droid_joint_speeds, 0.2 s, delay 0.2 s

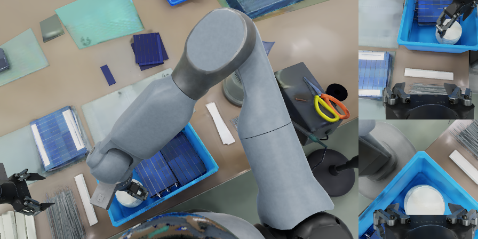R joints -129 -89 86 110 53 -33 -35, 259 86 82, -8 7 -99, 68 73 0, 98. L joints 73 39 -22 -119 -60 11 45, 334 281 187, 4 -31 -95, -99 -12 -1, 80. Camera 91 -20 944, 36 -16 -92, -39 -92 0

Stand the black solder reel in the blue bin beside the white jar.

[0.44, 0.40, 0.13, 0.21, 0.11, 0.03, -0.36, 0.05, 0.00, 0.00, 0.00, 0.00, 0.00, 0.00, 0.00, 0.22]
